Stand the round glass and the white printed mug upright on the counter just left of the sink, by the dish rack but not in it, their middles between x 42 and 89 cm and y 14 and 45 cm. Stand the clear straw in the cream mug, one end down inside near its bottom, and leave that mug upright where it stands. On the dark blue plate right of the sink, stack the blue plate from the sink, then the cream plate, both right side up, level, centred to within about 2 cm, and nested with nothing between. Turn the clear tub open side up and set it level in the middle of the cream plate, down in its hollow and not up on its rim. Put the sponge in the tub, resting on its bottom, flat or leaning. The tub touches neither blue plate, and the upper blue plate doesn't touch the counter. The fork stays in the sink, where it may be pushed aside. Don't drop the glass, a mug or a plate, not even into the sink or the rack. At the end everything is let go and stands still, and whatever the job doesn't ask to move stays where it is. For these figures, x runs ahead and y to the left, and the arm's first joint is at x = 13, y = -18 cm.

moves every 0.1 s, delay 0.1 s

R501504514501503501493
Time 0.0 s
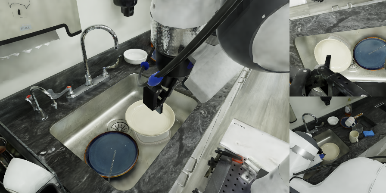C540 R524570334511596525427525436087e632488285

R501508528501505502493
R502511541502508504495
R502513550503509504500
R502513553504510504500
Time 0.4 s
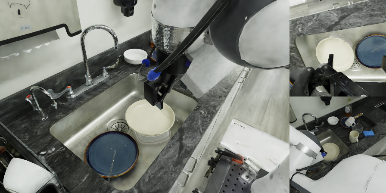C540 R525572341510596525423524440080e630488286

R502513552504510504500
R502513551504509505493
R502513550504509505493
R503513550504509504500
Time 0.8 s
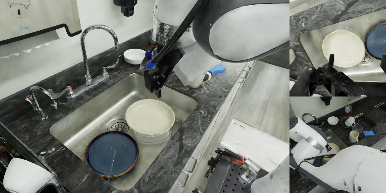C540 R525576356508596526417522448073e626486287

R503512551504510504500
R502512551504510504500
R502513551504510504500
R502513551504510504494
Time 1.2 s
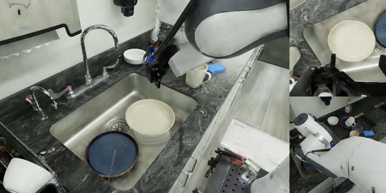C540 R526580370507596528412519457073e621485291

R502513551504510504493
R501513551504509504500
R501512551504509504500
R500511551504509504500
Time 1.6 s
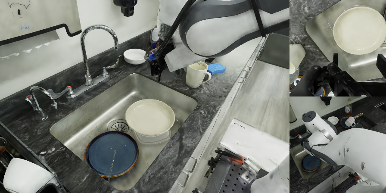C540 R528584383506595531408517465067e615483296

R499510552504510503500
R498509553505510503494
R497510554505510503494
R497510554504509504500
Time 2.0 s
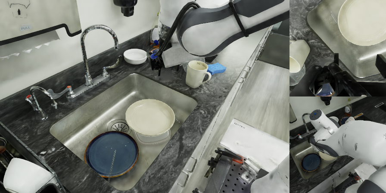C540 R529588397506594534404515475060e610483303

R498511554504509504500
R498511555504509504500
R498511555504510503500
R497511555505510503493
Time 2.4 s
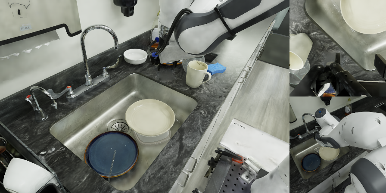C540 R530591410506593537402513484060e605483312

R497511555505510503493
R497512555505509503495
R498512555505509503500
R498512556505509503500
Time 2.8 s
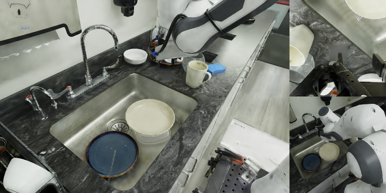C540 R531595424508591540401511494053e601484323

R498511556505509503500
R497511556505509504493
R497512557505509504494
R498512557505509503500
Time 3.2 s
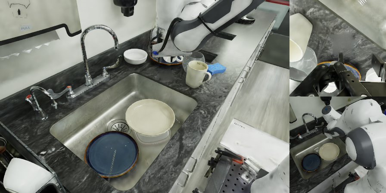C540 R532599438509590543400508503046e598487333

R498512557505509503500
R497512557506509503500
R497512557506509503500
R498512557506509503493
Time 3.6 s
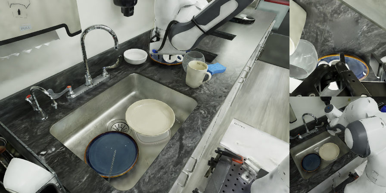C540 R533602452511588546401506513047e595492343

R498513557506509502493
R497512554506509502495
R496510549506508502500
R496508542505506501500
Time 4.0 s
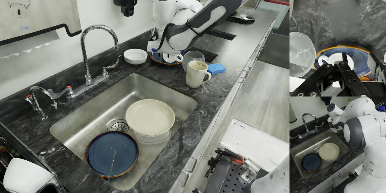C540 R534606465513587548402503522039e592497352

R496504531504504500500
R496502526504504500500
R497501523504504500500
R498500521504504500500
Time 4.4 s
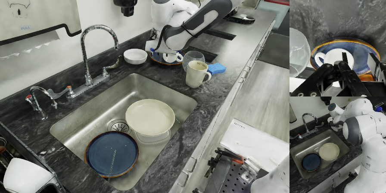C540 R533608472514586549403501525039e590501357

R499501520503503499500
R500501519503503499500
R500500518503503499500
R501500517503503499500
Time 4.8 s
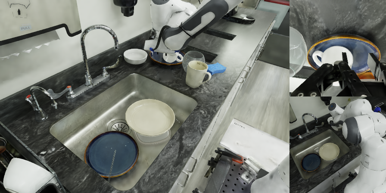C540 R533609476514585550404500527039e589503359

R501500517503503498500
R501499514503502498500
R500499511502502498500
R500498508502501498500
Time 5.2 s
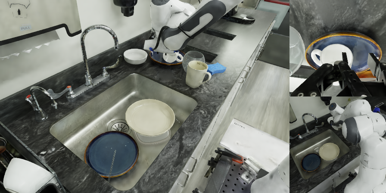C540 R533610478514585551404499529039e588505361

R501497507502501498500
R501497506502501498500
R501497506502501498500
R501498505
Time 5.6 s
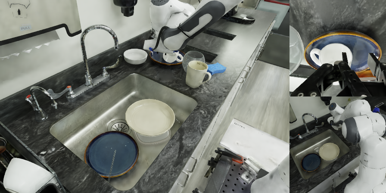C540 R533610479515585551404499529039e588505361

R501499503
R501500502
hold
hold
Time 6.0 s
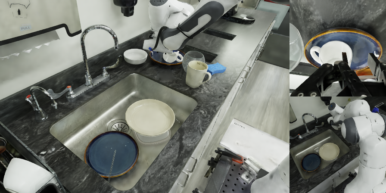C540 R533610480516584552404500529039e587506361

hold
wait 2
R503512506
R505524513
R507530522
